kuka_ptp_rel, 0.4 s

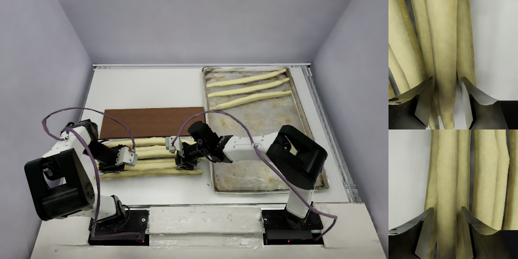R joints 52 109 57 10 -34 -28, 206 105 46, -8 83 -56, 99 10 1, 39. L joints 19 84 46 -62 26 114, 197 328 41, -2 -47 -88, -100 4 0, 38. Camera -109 45 859, 50 -1 -87, -1 -100 1

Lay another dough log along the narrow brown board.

R: PTP_REL {A1 0.00, A2 0.00, A3 0.00, A4 0.00, A5 -0.04, A6 -0.08}
R: GRIP(12.4)
L: PTP_REL {A1 -0.09, A2 -0.32, A3 -0.23, A4 0.39, A5 0.21, A6 -0.35}
L: GRIP(11.9)
